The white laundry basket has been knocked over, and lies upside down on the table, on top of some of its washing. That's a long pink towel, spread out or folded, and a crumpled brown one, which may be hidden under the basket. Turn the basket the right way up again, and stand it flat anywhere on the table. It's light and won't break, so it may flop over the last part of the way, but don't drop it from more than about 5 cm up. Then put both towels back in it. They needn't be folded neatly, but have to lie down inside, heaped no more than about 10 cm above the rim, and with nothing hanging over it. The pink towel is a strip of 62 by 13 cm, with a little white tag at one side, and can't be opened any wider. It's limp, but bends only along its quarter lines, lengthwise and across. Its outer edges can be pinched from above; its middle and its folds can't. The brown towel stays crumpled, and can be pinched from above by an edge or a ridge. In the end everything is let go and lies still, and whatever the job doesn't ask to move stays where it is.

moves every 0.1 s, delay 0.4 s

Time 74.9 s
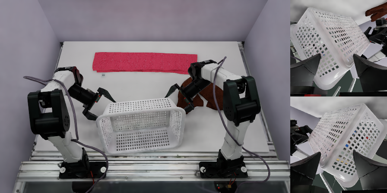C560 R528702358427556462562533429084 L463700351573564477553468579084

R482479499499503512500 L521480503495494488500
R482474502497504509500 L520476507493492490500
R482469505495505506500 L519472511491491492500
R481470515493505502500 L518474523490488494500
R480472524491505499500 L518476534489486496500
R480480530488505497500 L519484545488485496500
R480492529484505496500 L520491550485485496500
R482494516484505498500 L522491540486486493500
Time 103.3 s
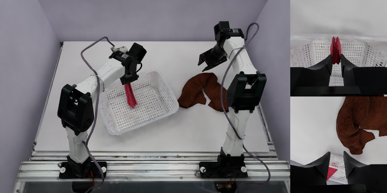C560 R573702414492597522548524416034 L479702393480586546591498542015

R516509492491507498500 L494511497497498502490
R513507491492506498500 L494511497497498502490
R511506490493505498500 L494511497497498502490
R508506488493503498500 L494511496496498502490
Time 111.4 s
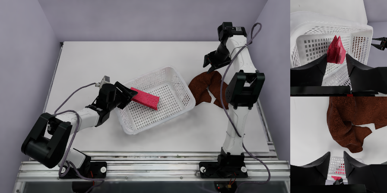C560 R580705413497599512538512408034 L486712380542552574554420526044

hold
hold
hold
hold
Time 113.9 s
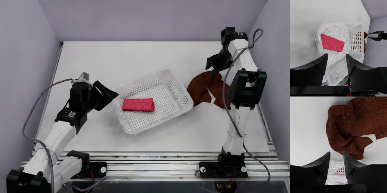C560 R585713416498599514536514408034 L465694368538554575567428518045

R502525501497498500500 L492471501519519509500
R502524499497498500500 L488471502518517508500
R502524499497498500500 L489471505517514507500
R501524499497499501500 L493473504516514506500
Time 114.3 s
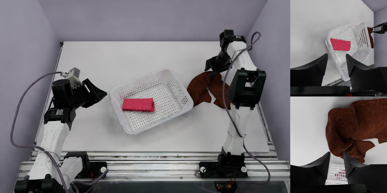C560 R586718417498599515536514408034 L453689368542551575579439498045

R501523498496499501500 L495476504514513505500
R501517497497499501500 L496478504513511504500
R501513496497499500500 L496478505513510504500
R501512496497500500500 L496478506513510503500
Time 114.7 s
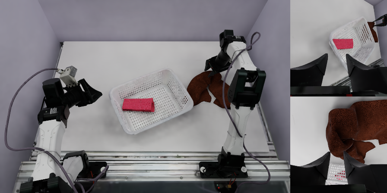C560 R586719417498599516537515408034 L448686367546548575583446484045

R501511496497500500500 L495478506512509503500
R501511496497500500500 L496478507512508503500
R501511496497500500466 L499479506511508502500
R501511496497500500466 L501480505510507501500
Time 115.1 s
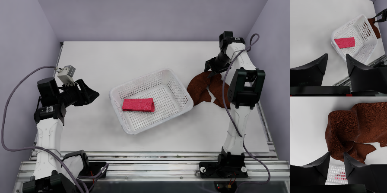C560 R586721418497599515538515409034 L445685367548547574584450477045

R500510496497500500477 L502481506509506500500
R500509495496501500490 L502482506509505500500
R500509495496501500490 L502482507509504499500
R500509495496501500490 L502482507509504499500
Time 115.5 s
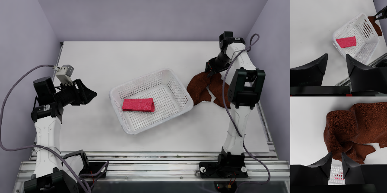C560 R586721418497599516538515409017 L443683367550546574584454472045

R500509494496501499490 L502483507508503499500
R500508494496501500490 L501486506507502500500
R500508494496501500490 L500491505505501500500
R500509494496501500490 L500497502
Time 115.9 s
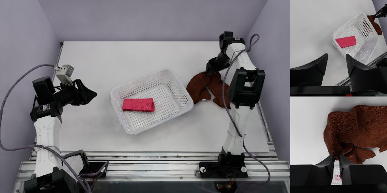C560 R586721418497599516538516409010 L443683367551545573584454470045

R500508494496501500490
R500508494496501499490
R500508494496501499490 L500503499
R500508494496501500490 L500503499
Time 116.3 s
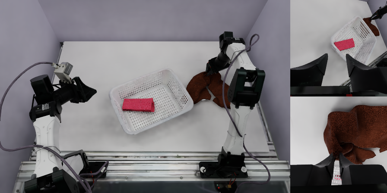C560 R586721418497599516538516409010 L444679369553540575583456465045

R500508494496501500490 L500503499
R500509494496501500490 L500503499
R500508494496501500490 L500503499
R500508494496501499490 L500503499
R500508494496501499490 L500503499
R500508494496501500490 L500503499
R500508494496501500490 L500503499
R500508494496501500490 L500503499
R500508494496501499490 L500503499
R500508494496501500490 L500503499
R500508494496501500490 L500502498
R500508494496501500490 L500502499
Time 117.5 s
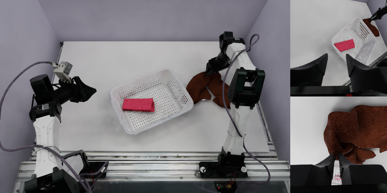C560 R586721418497599516538516409010 L444678369553539575583456464045

R500508494496501500490
R500508494496501500490
R500508494496501500490
R504496493496501499490
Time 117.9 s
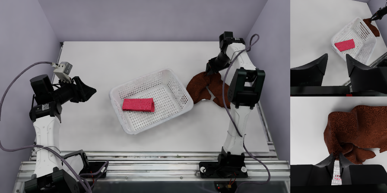C560 R586722418497599516538516409010 L444679369553539575583456465045

R508484492496501500490
R514465490497501500490
R519446489498502499490
R517427483502505500490
R512415478506507500490
R503434476504506500490
R497423472509509500490
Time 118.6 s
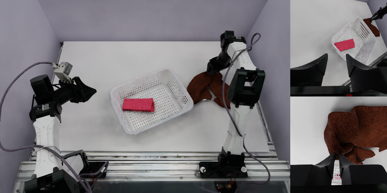C560 R588719418497599514537514408010 L444679369553540575583456465045

R495411473515512500490
R495423478514511500490
R496422478515513500490
R496429477514514500490
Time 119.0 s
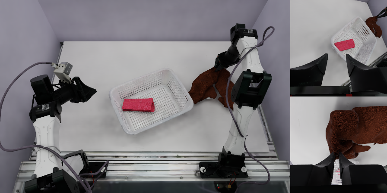C560 R593707415498599514534514407010 L444679369553540575583456465045

R497449480509512501490
R498461483507510501490
R499470489505507500490
R500478491504505500490
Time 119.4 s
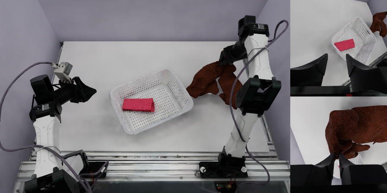C560 R592690410499597525528524407010 L444679369553540575583456465045

R500479492504504500490
R500479492504504499490
R500479492504504499490
R500482493503503499490
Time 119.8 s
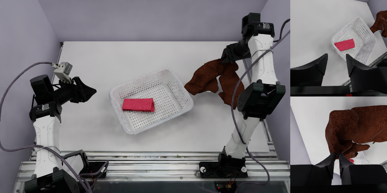C560 R592682407500596530521529407010 L444679369553540575583456465045

R500489496
R500498500
R500502503
R500502504
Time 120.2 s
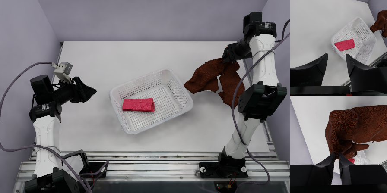C560 R592679406501595532519531407010 L444679369553540575583456465045

R500502504
R500502504
R500503504
R500504504
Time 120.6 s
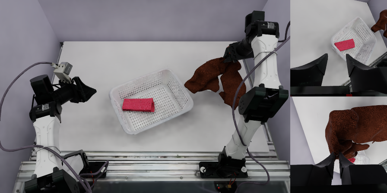C560 R592676404502595532517531407010 L444679369553540575583456465045

R499505503
R499505502
R500503501
hold
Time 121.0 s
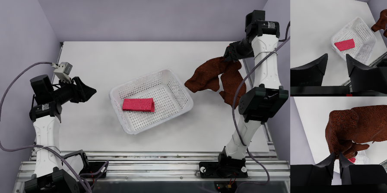C560 R592676405502594533517532407010 L444679369553540575583456465045

hold
hold
R497487494504497499490
R495475488507495499490
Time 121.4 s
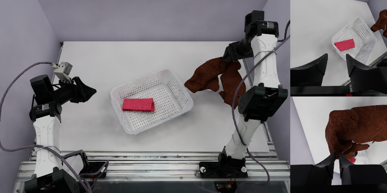C560 R592677405502595532517531407010 L444679369553540575583456465045

R488458479511491498490
R482442471515487497490
R470443469514485498490
R460453469511483499490
R453468472507483501490
R450480476503483502490
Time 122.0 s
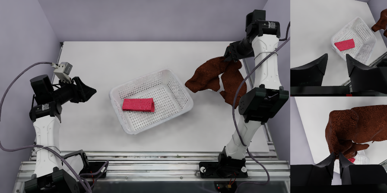C560 R592673403503593536520535408010 L444679369553540575583456465045

R451485477502485502490
R450488477501485503490
R464490481501489503490
R464491481501490503490
